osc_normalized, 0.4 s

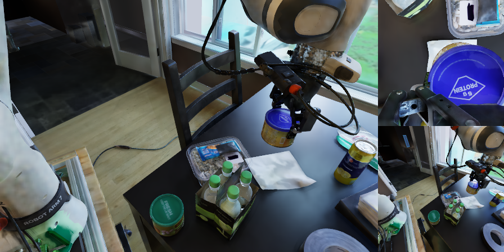R 579 -153 208, -12 6 -99, 34 94 1, 82. Camera 156 -402 593, 38 65 -66, 85 -52 -2

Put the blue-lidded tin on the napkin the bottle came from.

[0.076, -0.008, -0.413, 0.000, 0.000, 0.000, 0.06]
